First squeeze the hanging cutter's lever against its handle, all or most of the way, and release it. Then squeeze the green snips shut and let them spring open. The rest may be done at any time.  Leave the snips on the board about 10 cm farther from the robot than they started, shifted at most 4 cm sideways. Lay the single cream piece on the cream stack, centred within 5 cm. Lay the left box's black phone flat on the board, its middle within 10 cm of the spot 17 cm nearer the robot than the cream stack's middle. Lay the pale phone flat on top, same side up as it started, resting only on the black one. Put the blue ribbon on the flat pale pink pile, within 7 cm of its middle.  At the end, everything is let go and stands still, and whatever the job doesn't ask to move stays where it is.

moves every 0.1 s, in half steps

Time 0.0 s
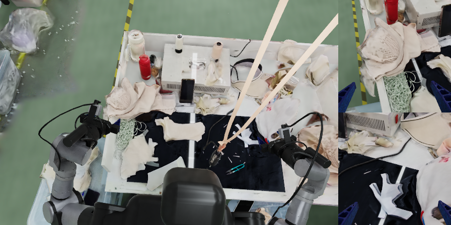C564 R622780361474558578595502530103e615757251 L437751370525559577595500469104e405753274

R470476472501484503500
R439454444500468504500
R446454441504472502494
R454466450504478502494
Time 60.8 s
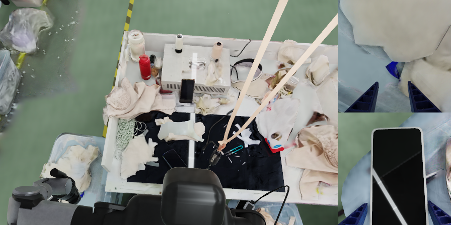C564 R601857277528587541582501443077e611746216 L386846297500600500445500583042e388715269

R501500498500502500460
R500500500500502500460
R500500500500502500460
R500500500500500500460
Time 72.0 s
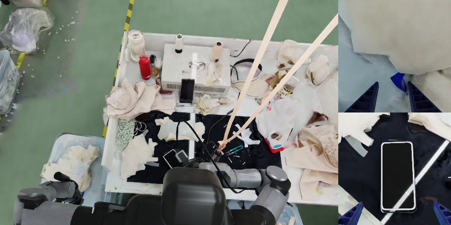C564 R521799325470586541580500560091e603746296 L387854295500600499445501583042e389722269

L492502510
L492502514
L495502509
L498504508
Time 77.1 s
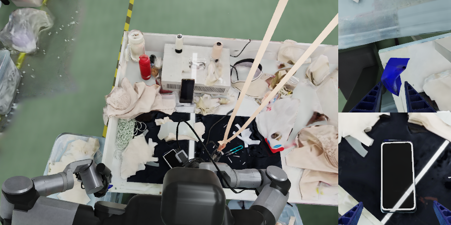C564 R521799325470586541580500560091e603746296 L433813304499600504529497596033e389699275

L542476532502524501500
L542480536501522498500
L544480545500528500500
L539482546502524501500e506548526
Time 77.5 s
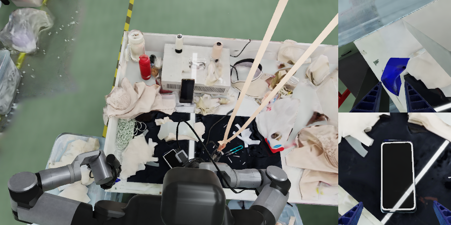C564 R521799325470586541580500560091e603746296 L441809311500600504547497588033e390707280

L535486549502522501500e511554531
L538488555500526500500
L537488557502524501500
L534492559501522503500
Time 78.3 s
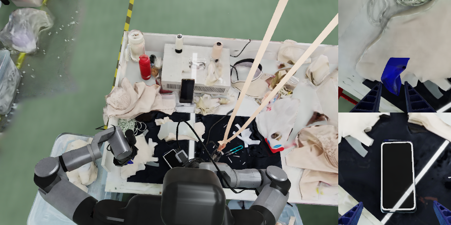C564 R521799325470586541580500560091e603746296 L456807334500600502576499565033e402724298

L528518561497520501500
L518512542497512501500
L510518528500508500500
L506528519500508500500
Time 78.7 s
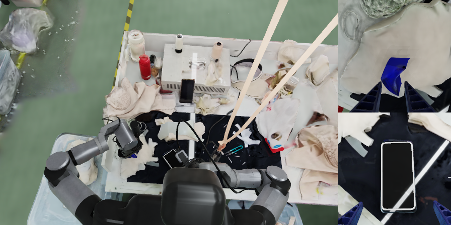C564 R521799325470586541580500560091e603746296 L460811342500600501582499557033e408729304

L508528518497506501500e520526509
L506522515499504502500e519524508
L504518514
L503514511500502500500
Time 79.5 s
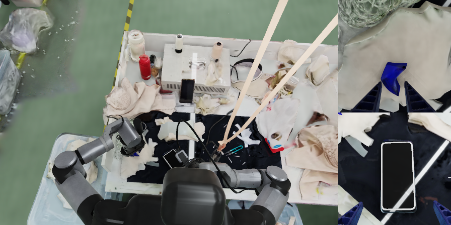C564 R521799325470586541580500560091e603746296 L461818346500600500584500554033e413734306

L502510508
L502506505
hold
hold
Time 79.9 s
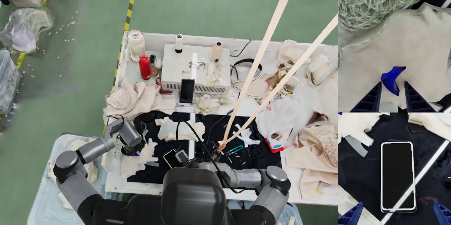C564 R521799325470586541580500560091e603746296 L462819346500600500585500553033e413734307

hold
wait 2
L500500500500502500516
L500500500500502500516
L500500500500500500510
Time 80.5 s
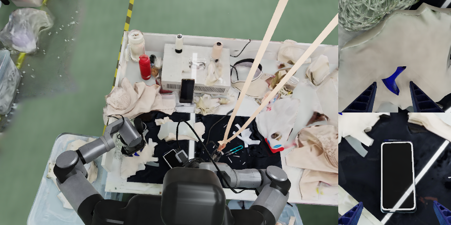C564 R521799325470586541580500560091e603746296 L462819346500600500585500553047e413734307

hold
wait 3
L500452500
L500404500
L502380508
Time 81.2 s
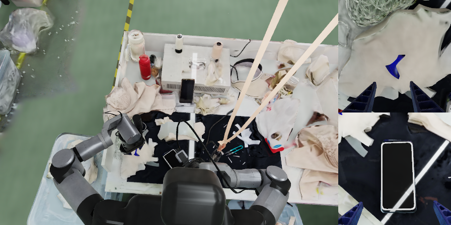C564 R521799325470586541580500560091e603746296 L461807346500600499585501553048e412729307

L503382504
L503430504
L503478504
L500500496
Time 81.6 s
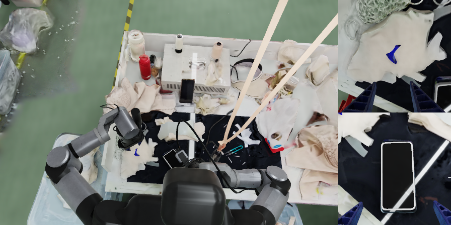C564 R521799325470586541580500560091e603746296 L462795347500600501585500553048e411723309

L500500496
hold
hold
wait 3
L486508476
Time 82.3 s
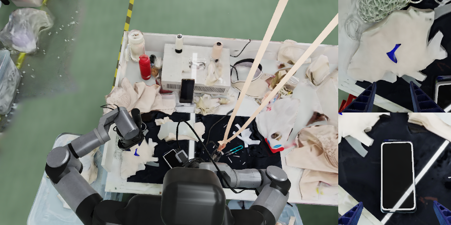C564 R521799325470586541580500560091e603746296 L461795346500600500585500553048e410723307

L470516450504498502500
L466518438505498503500
L467518439506500501495
L465518442504500500495
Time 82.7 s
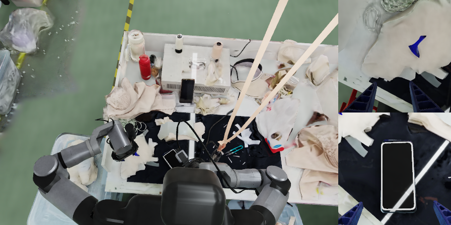C564 R521799325470586541580500560091e603746296 L454799334498600503584500555045e401720298

L464520441504498500500
L463520443504498500493
L460520444504500502493
L458520447
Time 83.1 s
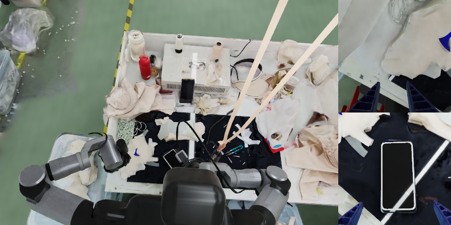C564 R521799325470586541580500560091e603746296 L446803323497600506583499556037e393714287

L457524449503498499493
L452526451503498499493
L450528450
L449530456499500502493
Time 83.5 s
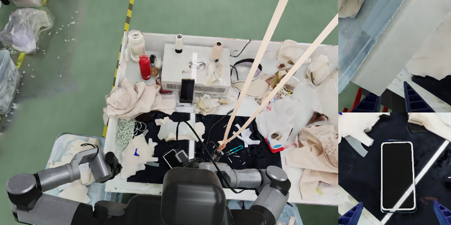C564 R521799325470586541580500560091e603746296 L436808313498600508582497557030e390705278

L447534460498500499493
L445534463
L440540467497498501492
L443544471497498501493
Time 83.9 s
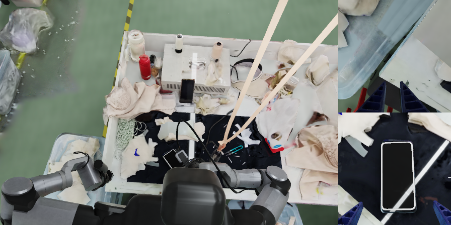C564 R521799325470586541580500560091e603746296 L425816306499600507582497556020e389699273

L443544476
L442546477497498501493
L443548480496498500493
L446550482496498500500
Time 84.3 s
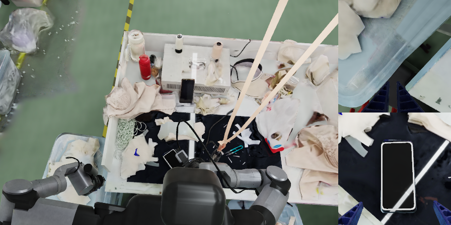C564 R521799325470586541580500560091e603746296 L414825302499600505582498557012e388701272

L447552485496498500495
L451554485496498500500
L454552488496498500500
L470534493
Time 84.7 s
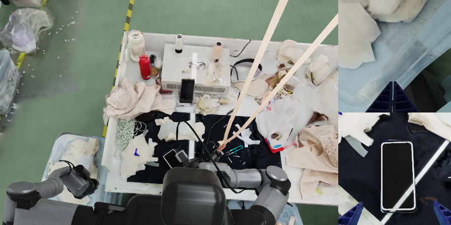C564 R521799325470586541580500560091e603746296 L406835298500600501582499557004e388708271

L479530497
L485532499
L486532497
L488526500e500530491
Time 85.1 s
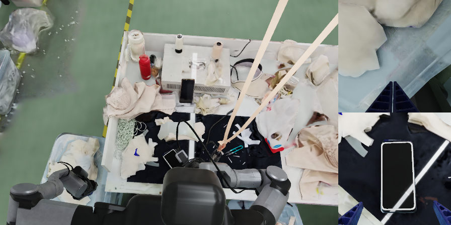C564 R521799325470586541580500560091e603746296 L403841298500600501582499558004e388713271

L491522500497500501500e500528491
L492516502
L494512503
L495512502
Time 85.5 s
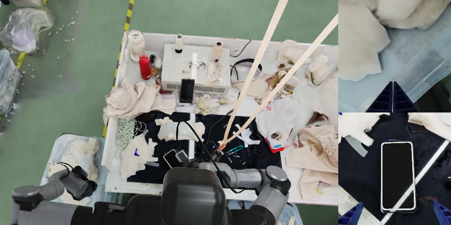C564 R521799325470586541580500560091e603746296 L402844297500600500582500558004e388717270

L495512502
L495512502
L495510502
L496506503
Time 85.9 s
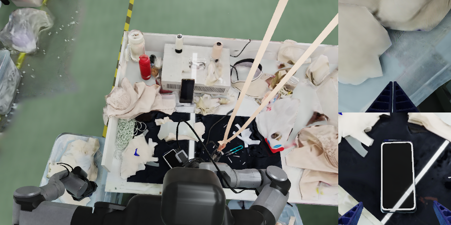C564 R521799325470586541580500560091e603746296 L401846297500600499582501558004e388718270

L499504502
L499502502
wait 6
L501504503
L501510503
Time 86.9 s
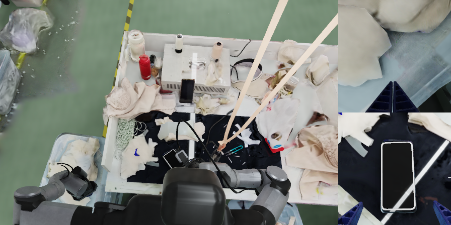C564 R521799325470586541580500560091e603746296 L401847298500600500582500558004e388719270

L499512502
L497508501
L499508502
L500510500
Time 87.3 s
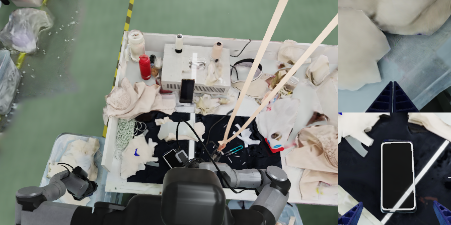C564 R521799325470586541580500560091e603746296 L401849298500600500582500558004e389721270

L500510500
L497508501
L499508502
L500510500
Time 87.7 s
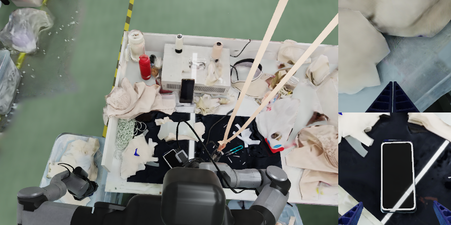C564 R521799325470586541580500560091e603746296 L401851298500600500582500558004e389723270

L500510500
L497508501
L497508501
L500510500
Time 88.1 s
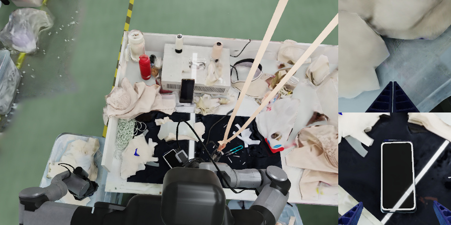C564 R521799325470586541580500560091e603746296 L401853298500600500582500557004e389725270

L500510500
L499508502
L498508499
L497508496
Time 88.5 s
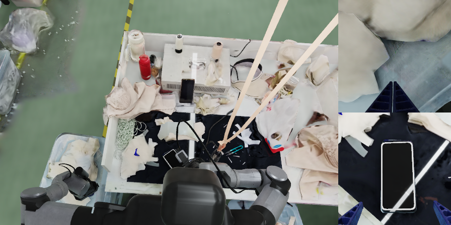C564 R521799325470586541580500560091e603746296 L401855299500600500582500557004e390727270

L496508498
L493504496
L492500493
L489500492
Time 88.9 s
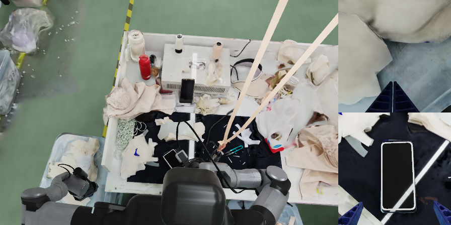C564 R521799325470586541580500560091e603746296 L400855298500600500582500557004e390727270

L490500492
L490500492
L491500491
L490500490
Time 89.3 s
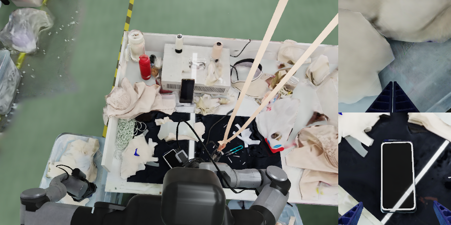C564 R521799325470586541580500560091e603746296 L399855297500600500582500557004e390726269

L490500492
L490500492
L489500492
L488500489
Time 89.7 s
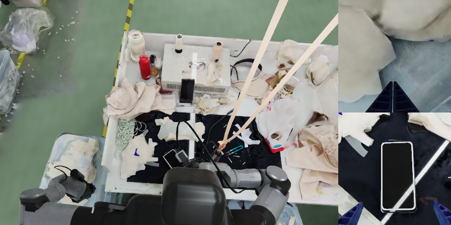C564 R521799325470586541580500560091e603746296 L397855296500600500582500557004e390726269

L490500492
L490500492
L490498492
L488498489
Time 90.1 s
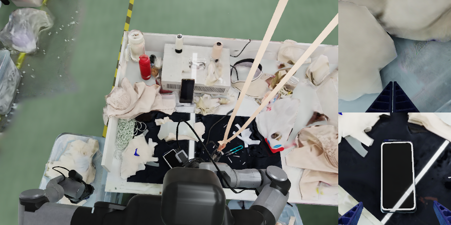C564 R521799325470586541580500560091e603746296 L395855295500600500582500557004e389725268

L491500491
L490500492
L490500492
L489500492
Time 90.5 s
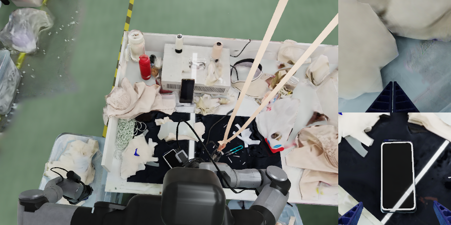C564 R521799325470586541580500560091e603746296 L394855294500600500582500557004e389725268

L490500492
L490500492
L489500492
L488500489
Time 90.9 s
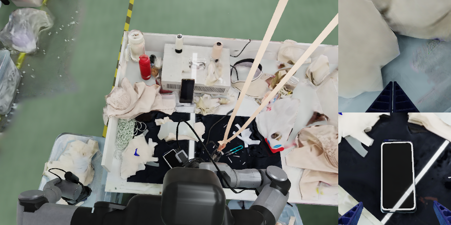C564 R521799325470586541580500560091e603746296 L392855293500600500582500557004e389725268

L490498492
L490500492
L490500492
L489500492
